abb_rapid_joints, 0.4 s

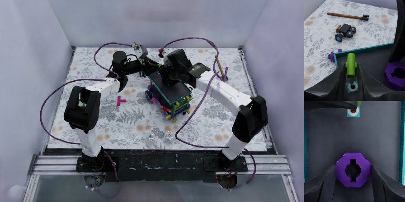R joints 38 96 87 -35 4 4, 360 -34 195, 60 38 -71, 54 -84 1, 42. L joints -20 104 66 39 52 -1, 420 12 231, 32 -95 1, -95 -32 0, 12. Camera -194 36 937, 50 1 -86, 0 -100 -1
T_ROB_R: MoveAbsJ [38.2,96.1,86.6,-35.1,3.5,4.0], vmax, fine, tool0;
T_ROB_R: g_MoveTo 41.9;
T_ROB_L: MoveAbsJ [-20.1,104.2,65.8,39.4,51.5,-1.2], vmax, fine, tool0;
T_ROB_L: g_MoveTo 12.3;

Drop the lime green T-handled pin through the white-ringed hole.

T_ROB_R: g_MoveTo 0.0;
T_ROB_L: MoveAbsJ [-20.3,104.3,65.2,39.3,51.3,-1.6], vmax, fine, tool0;
T_ROB_L: g_MoveTo 0.0;
